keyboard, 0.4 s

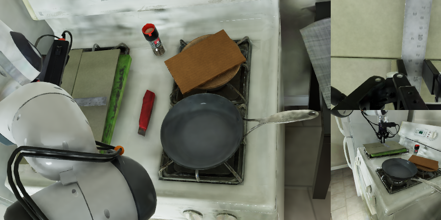R -538 795 542, 0 100 2, -10 2 -100, 26. Camera 901, -24 84 49, 96 28 0

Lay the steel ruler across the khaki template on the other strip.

> x26
